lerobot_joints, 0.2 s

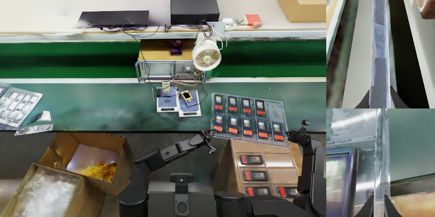R joints -23 82 18 -64 -96 14 53, 434 -657 783, 69 8 -72, -14 -96 -25, 10. L joints 45 0 -62 92 -49 -21 -13, 448 -224 777, 54 -84 -1, 1 2 -100, 14. Camera -123 48 1860, 56 3 -83, 2 -100 -3
{"right_j1.pos": -22.7, "right_j2.pos": 81.5, "right_j3.pos": 17.9, "right_j4.pos": -63.7, "right_j5.pos": -95.8, "right_j6.pos": 13.9, "right_j7.pos": 53.1, "right_grip.pos": 10, "left_j1.pos": 44.8, "left_j2.pos": -0.4, "left_j3.pos": -62.1, "left_j4.pos": 92.1, "left_j5.pos": -49.0, "left_j6.pos": -21.3, "left_j7.pos": -12.8, "left_grip.pos": 14}

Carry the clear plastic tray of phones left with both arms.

{"right_j1.pos": -22.4, "right_j2.pos": 83.0, "right_j3.pos": 17.2, "right_j4.pos": -64.2, "right_j5.pos": -96.6, "right_j6.pos": 14.5, "right_j7.pos": 52.6, "right_grip.pos": 0, "left_j1.pos": 45.1, "left_j2.pos": -0.4, "left_j3.pos": -61.5, "left_j4.pos": 93.1, "left_j5.pos": -48.9, "left_j6.pos": -21.3, "left_j7.pos": -13.0, "left_grip.pos": 0}
